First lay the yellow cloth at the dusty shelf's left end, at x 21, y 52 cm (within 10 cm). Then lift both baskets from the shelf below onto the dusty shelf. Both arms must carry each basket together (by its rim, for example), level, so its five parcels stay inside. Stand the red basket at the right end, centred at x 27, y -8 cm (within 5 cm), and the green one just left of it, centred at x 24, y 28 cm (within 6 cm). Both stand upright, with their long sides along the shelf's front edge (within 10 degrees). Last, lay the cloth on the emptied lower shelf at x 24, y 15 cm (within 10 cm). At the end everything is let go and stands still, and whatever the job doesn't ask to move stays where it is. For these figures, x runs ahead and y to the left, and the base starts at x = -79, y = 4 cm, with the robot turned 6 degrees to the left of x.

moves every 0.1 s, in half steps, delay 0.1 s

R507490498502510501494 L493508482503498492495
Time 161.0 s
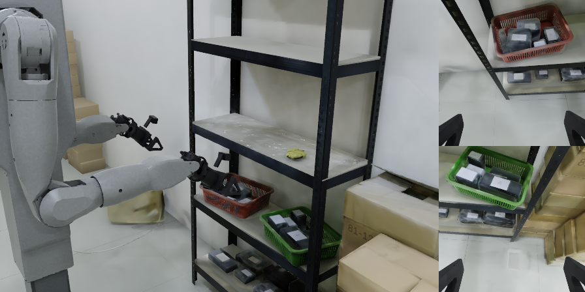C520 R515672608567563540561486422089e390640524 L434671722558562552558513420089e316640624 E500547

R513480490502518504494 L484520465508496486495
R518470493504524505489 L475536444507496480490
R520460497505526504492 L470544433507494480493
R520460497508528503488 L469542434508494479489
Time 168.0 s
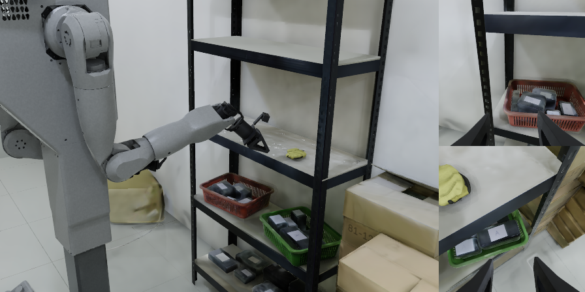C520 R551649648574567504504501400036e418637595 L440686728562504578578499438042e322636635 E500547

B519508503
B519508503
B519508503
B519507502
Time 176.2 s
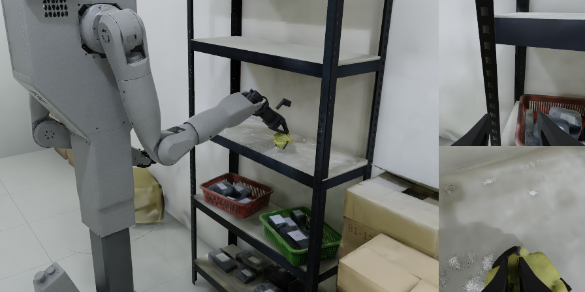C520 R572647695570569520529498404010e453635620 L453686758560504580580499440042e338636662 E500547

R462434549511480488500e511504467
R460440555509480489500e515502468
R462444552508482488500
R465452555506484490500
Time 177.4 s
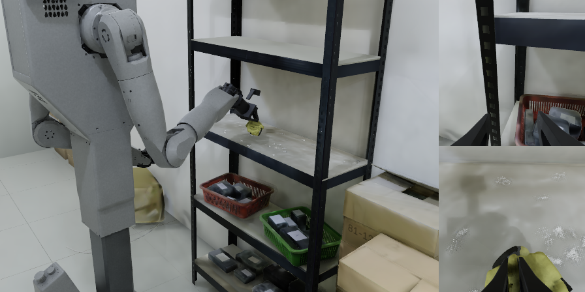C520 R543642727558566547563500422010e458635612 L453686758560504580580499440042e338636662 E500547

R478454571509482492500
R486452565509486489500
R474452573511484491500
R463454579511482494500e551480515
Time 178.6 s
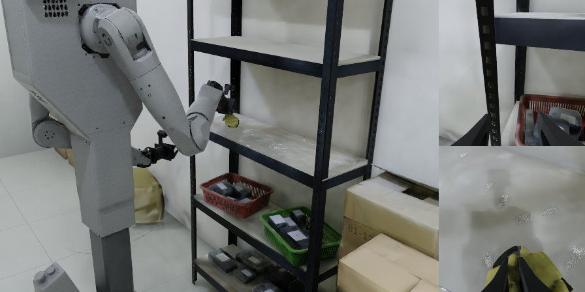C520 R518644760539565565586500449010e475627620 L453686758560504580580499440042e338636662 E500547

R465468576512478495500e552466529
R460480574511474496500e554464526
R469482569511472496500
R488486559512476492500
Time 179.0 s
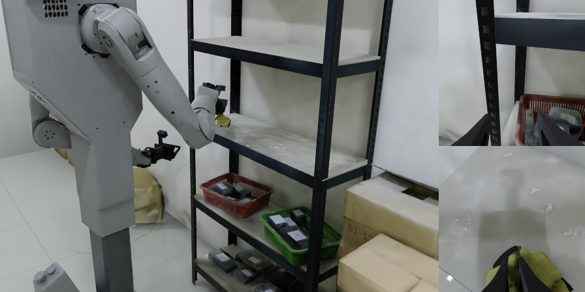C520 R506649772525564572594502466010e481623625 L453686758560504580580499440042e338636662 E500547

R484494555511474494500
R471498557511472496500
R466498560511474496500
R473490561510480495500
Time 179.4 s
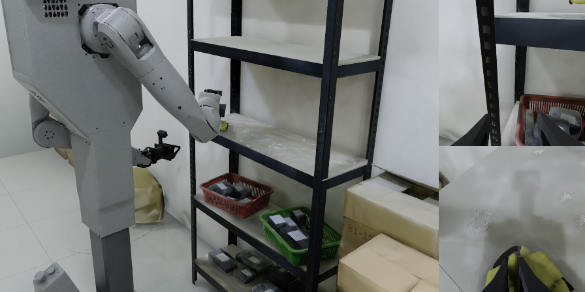C520 R502658778514563576598501481010e485620629 L453686758560504580580499440042e338636662 E500547

R468484567511482496500
R462478568511484496500
R460478564510488498500
R472474547508492499500
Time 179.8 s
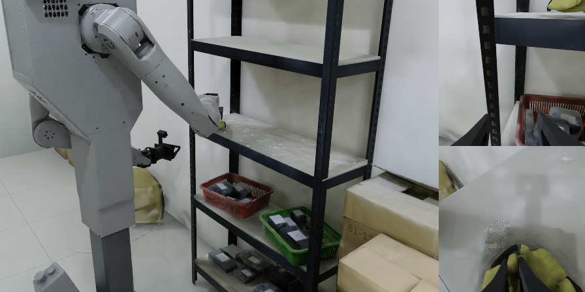C520 R497660787509561578599500488010e485617636 L453686758560504580580499440042e338636662 E500547

R473474543507494498500
R473478540507494498500
R474478541507494498500
R482478532507494498500
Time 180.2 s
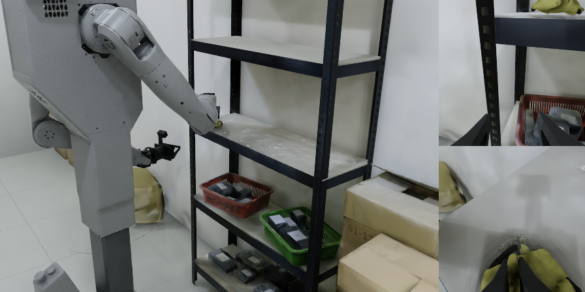C520 R494661792508561579599501489010e482617641 L453686758560504580580499440042e338636662 E500547

R478478528507494498500
R479482527506494500500
R480482525504494498500
R480484525504494498500
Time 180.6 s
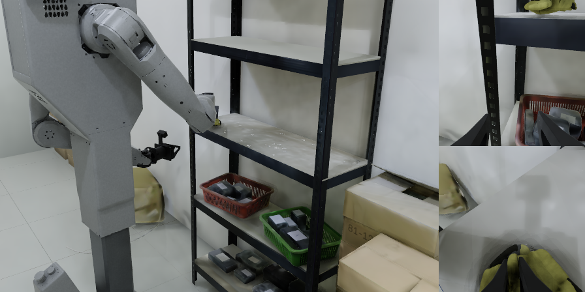C520 R492661795508560579599500490010e481616644 L453686758560504580580499440042e338636662 E500547

R479484524504494498500
R480488523504494498500
R481486518504494498500
R485486514504494498500
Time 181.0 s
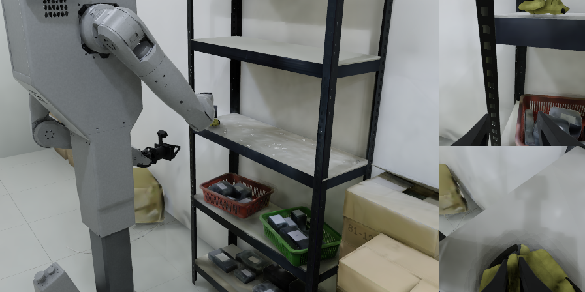C520 R491661797508560580599499490010e480616646 L453686758560504580580499440042e338636662 E500547

R486486509503494500500
R486484509504494501500
R486484509504494501500
R486484509503494500500
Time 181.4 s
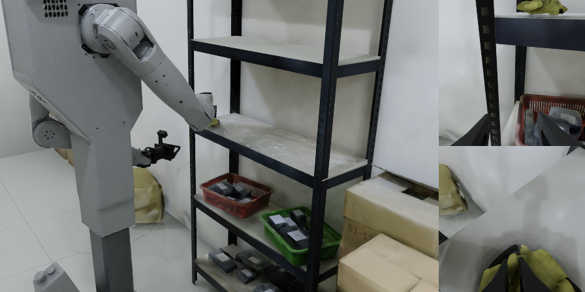C520 R490661797507560580600500491010e480616646 L453686758560504580580499440042e338636662 E500547

R492486509
R496488507
R500488506
R502490504
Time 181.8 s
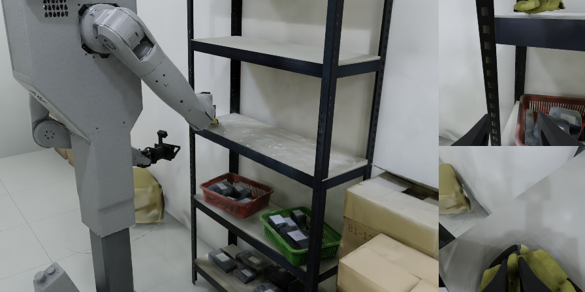C520 R489661798506560580600500493010e480615646 L453686758560504580580499440042e338636662 E500547

R502492504
R503494503
R502496501
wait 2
R502498501502500501521
R500500500502500501521
R502500501500500500514
hold
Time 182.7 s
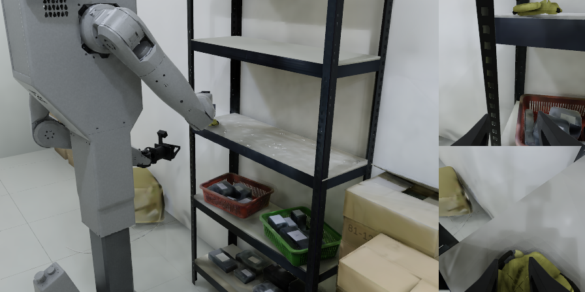C520 R488660798505559581600500493029e480615646 L453686758560504580580499440042e338636662 E500547

hold
hold
hold
R501478493
R503454487
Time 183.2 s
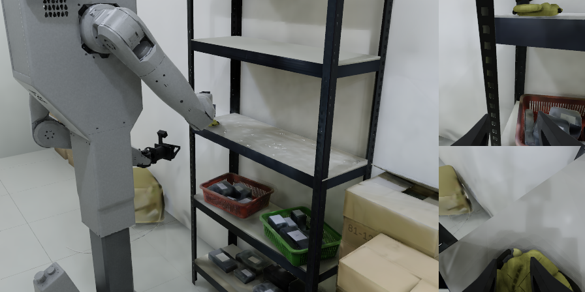C520 R488660798505560580600500493030e481615645 L453686758560504580580499440042e338636662 E500547

R502438470503502500500
R513440455503506500500
R511462438500506500500
R504484432497506500500
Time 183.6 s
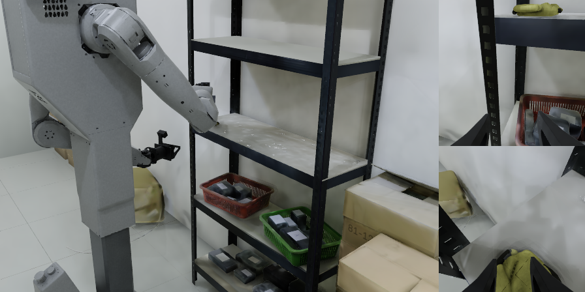C520 R489646791508558581600500491030e483616639 L453686758560504580580499440042e338636662 E500547

R500502455
R499500462500504500500
R502492464
R496484465502504501500
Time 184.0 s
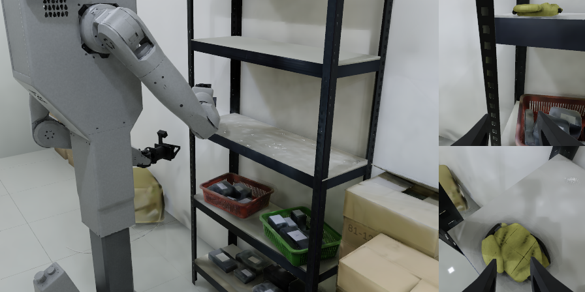C520 R489646783510559580599499488030e485619631 L453686758560504580580499440042e338636662 E500547

R500492476
R501498477e514498478
R503498479e518496479
R506494478501502498500
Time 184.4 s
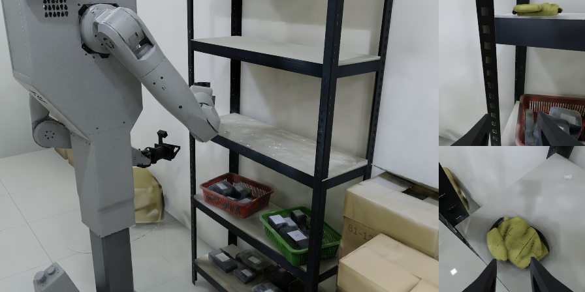C520 R488646777510561579599501487030e485620627 L453686758560504580580499440042e338636662 E500547

R506490484
R503490487
R499496483502502501500e514494483
R499498483e517492483
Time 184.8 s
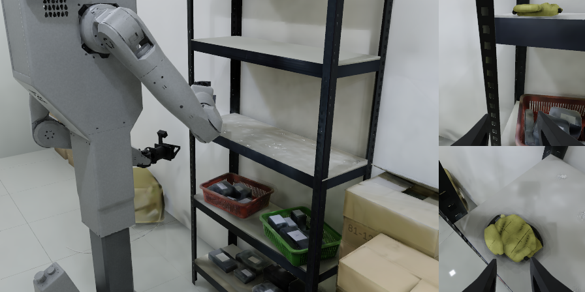C520 R489643775512559580599500485030e487620624 L453686758560504580580499440042e338636662 E500547

R505498486
R508492497
R507488504
R503492503
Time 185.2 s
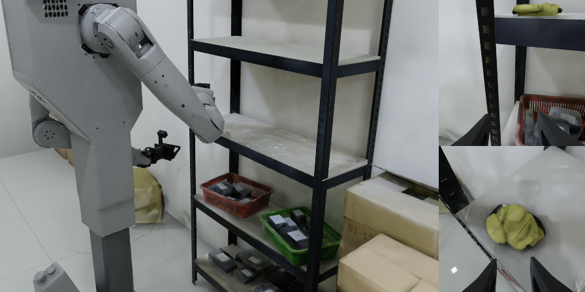C520 R489645773511560579599501486030e489619622 L453686758560504580580499440042e338636662 E500547

R503494503
R503494503
R500494503
R502496501
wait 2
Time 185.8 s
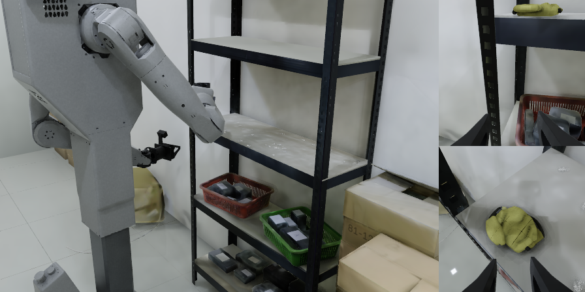C520 R489644773511560580599501485030e488620621 L453686758560504580580499440042e338636662 E500547

hold
R493506475498510499500 L500512500503500500500
R485512450498518499500 L502524504504500498500
R468524430497520503506 L505536504505500497500
R458548421495520506506 L508534507505500497500
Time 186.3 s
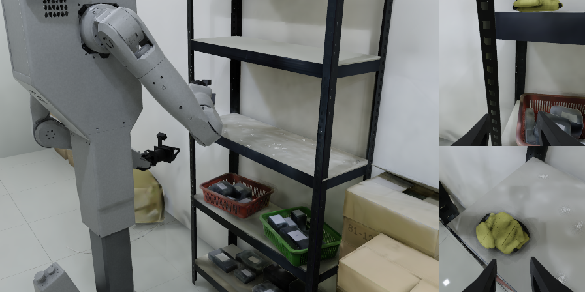C520 R490640768522557579597499474032e485623617 L452690758560501580580499440042e340637663 E500547

R465548419493522505507e459532438 L508534507505500497500
R467538423496520505505e462526440 L507534504504500495500
R484530427499520502506 L507538504505500497500e523508531
R492534430499522502500 L509538505505500497500e525508535
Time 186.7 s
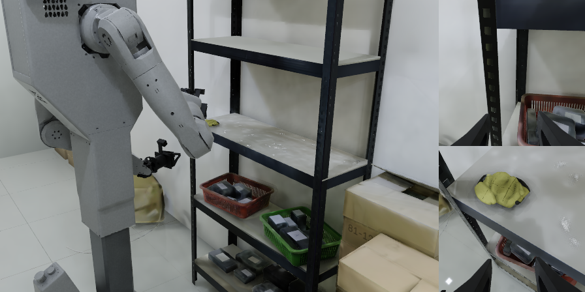C520 R485647753533559573591500459040e477628606 L453697759559497581581499441042e345638667 E500547

R490556433495518503500 L510538506507502495500
R493566435495516503500 L502536515507500495500
R505568443496514502500e451520452 L502538515507500495500
R514570448496512502500e450518457 L505536512507500495500
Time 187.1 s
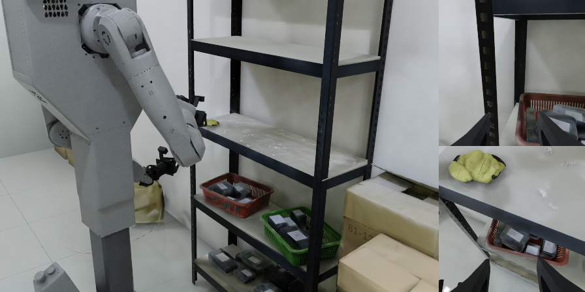C520 R486656742541561568586500449042e470632598 L454705760560491579580499440042e351639673 E500547

R515574455497510503500 L506534511507500495500
R514576459497508503500 L508532509507500495500
R519572463497508503500e469528475 L508532509507500495500
R524574460496510502500e466550475 L508532509507500495500e500542537
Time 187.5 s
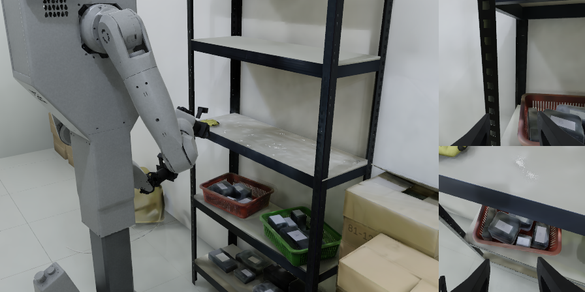C520 R491667735545561565582501443042e464635591 L454712762560486579580500440042e357642679 E500547

R521582460496510502500 L508536509508500494500e475558547
R510586464496506505500 L504544511507504498500
R504562477 L488532529507498495500
R512558474499506502500e465572488 L492530522508498494500
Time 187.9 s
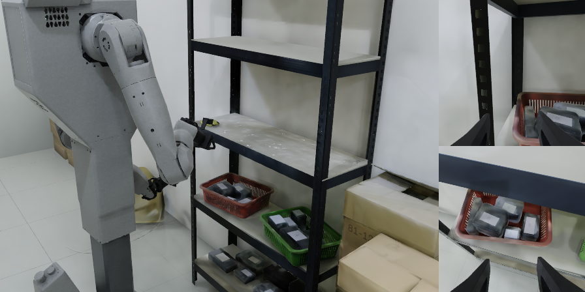C520 R495679729548563561578501438042e460644588 L455717763559482579580500440042e355650685 E500547

R521566470497508500500e458574484 L502536507508502494500
R518582465497510503500 L507544501505502497500
R487570478498502506500 L503532505505502494500
R500564476497504503500 L498532511507500492500e480560523
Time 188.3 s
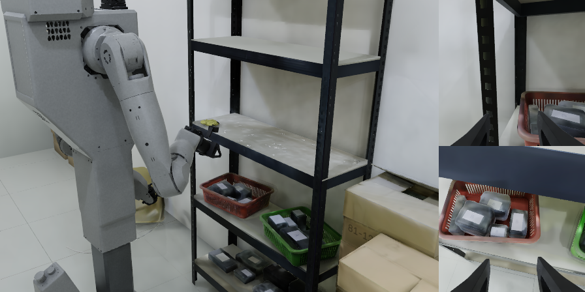C520 R500688724551563558575500434042e456655585 L455722763559478578580500439042e351659689 E500547

R517566472499506502500e470570489 L498536511508502494500
R527576466499508502500e465570488 L501542511507502498500
R510562474497506503500 L498532514505500494500
R492568479496502505500 L501530511507500492500
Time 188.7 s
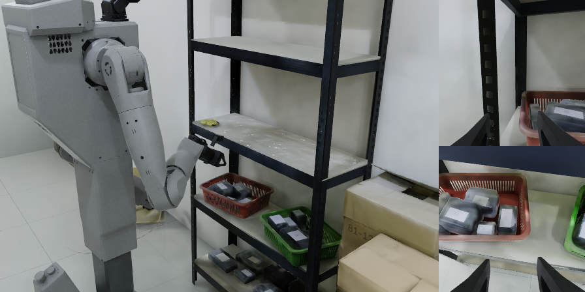C520 R507696718555563554571499430042e453665583 L455727765559474577580500439042e348669694 E500547

R506568478500506503500 L505536507507502492500
R521578467499510502500e472568489 L505542507507502498500
R514558475497506503500e469570496 L501530511507502495500
R504564474497504503500 L498532514507500492500e486558531
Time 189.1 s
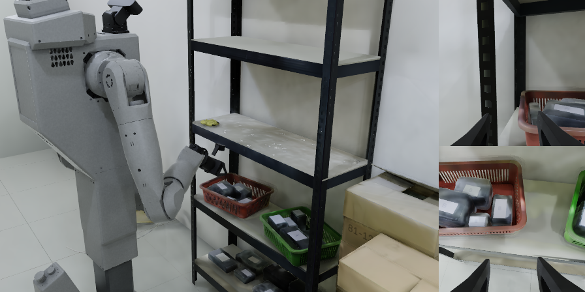C520 R511705713558564551567498426042e450676582 L456732765558470575579500439042e346678699 E500547

R504568477500504503500 L501536508507500492500e490554547
R515578471500508503500 L506542511509504492500
R522584463497510503500e473566492 L501538523508500497500
R513560476497506503500e470568501 L501526520507500492500
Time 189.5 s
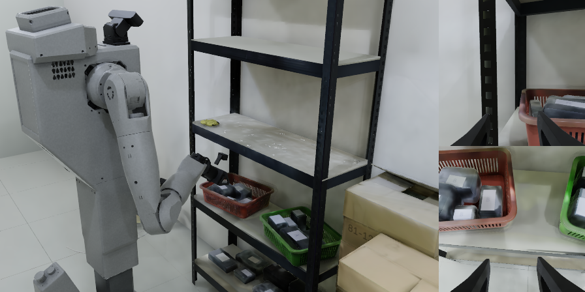C520 R514715709559564549564500423042e447686581 L456738767558466574579501439042e344686705 E500547

R507562477497506503500 L501530508505502491500
R506570484500506503500 L506538502502502494500
R520582480499508504500 L506548505500502500500
R525574490497506503500 L515536510488498508500
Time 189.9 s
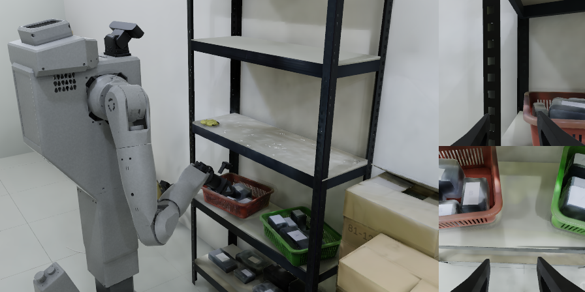C520 R517725706560565546560500420042e444695581 L457743768557463573579500438042e343694707 E500547

R523556507497504503500e489516528 L524516518478498516500e491510486
R518532521e487512539 L527492521477498517500e478506473
R516514533502504501500 L519492514477494517500
R510510540 L522504493473498519500
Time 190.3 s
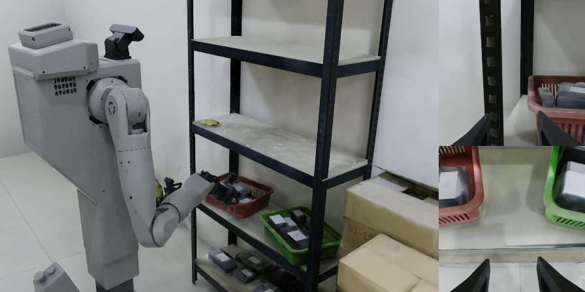C520 R523733707561567543557500418042e443698585 L461744774558481579581500441042e341696705 E500547

R511512536 L521502497472498520500e481504476
R513516530 L519492511474498520500e488506474
R513514530500502500500 L515492516474494517500
R515514532e500506540 L525498498471498517500
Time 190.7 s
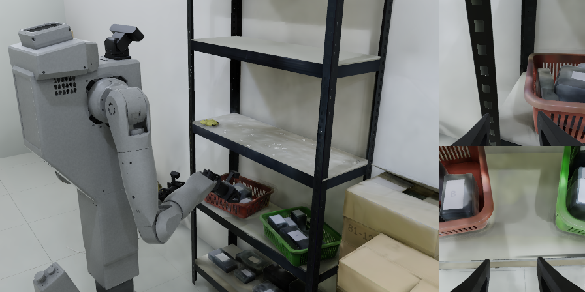C520 R526735712561567542557500418042e444698592 L465744776557506582582501443042e339696703 E500547

R512514535 L527492502474498517500
R509516535 L525490511474498517500
R515516532 L525490514474496517500e522508490
R522514535500502500500 L533488521476496516500e539510489
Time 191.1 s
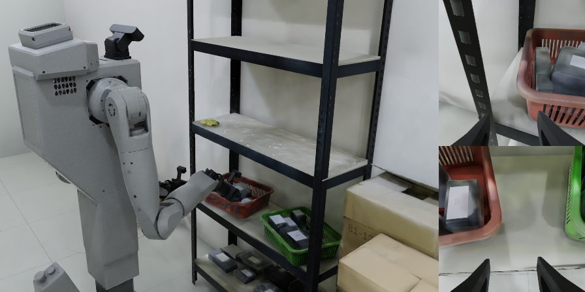C520 R528737719561567542556501417042e445698600 L468744777553530580583501444042e341696703 E500547

R527514539500504500500e506500553 L541490517474496514500
R534514549500504500500e509498566 L552496519471496515500
R534514559502504501500 L556494533474494514500
R544514559 L561488548477492514500
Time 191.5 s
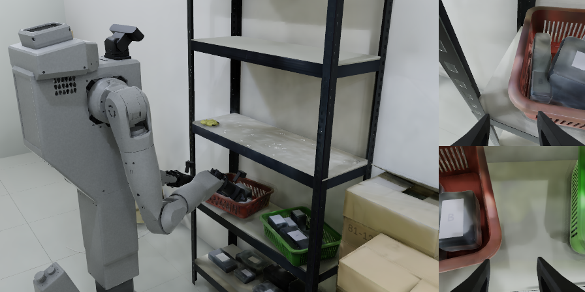C520 R535740726563567540554500416042e449697610 L477743781546550574585501447042e352697703 E500547

R549512559501504498500 L563492550477492514500e606502503
R552510559501506498500 L564496545479492511500e609498500
R549510559 L569500537481494507500
R525504541 L550502512489498504500
